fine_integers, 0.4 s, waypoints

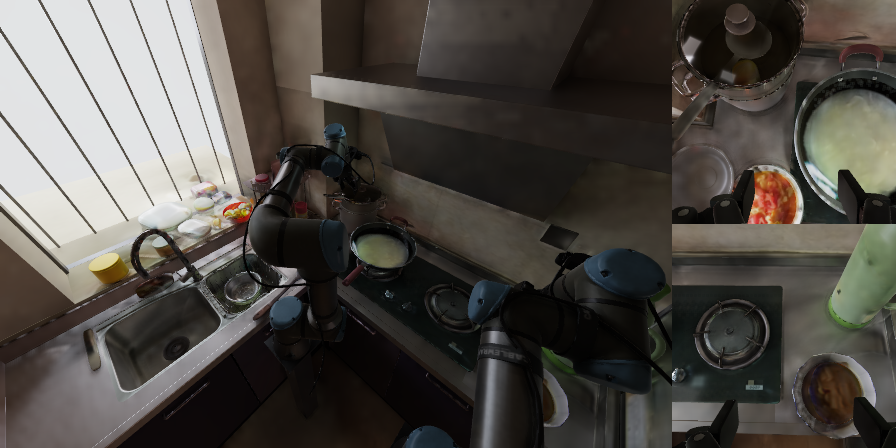R 376 -321 621, 47 2 -88, 4 -100 0, 87. L 522 439 604, 37 2 -93, 9 -100 1, 65. Camera -229 -182 1176, 57 54 -62, 68 -73 0
37614,-32101,62122,-30369,-550,-7575,8734,52244,43912,60395,-30747,-1455,-5896,6535

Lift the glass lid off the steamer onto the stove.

37614,-32100,62123,-30369,-550,-7575,8734,67092,52868,57915,-30744,-2176,-4845,6560
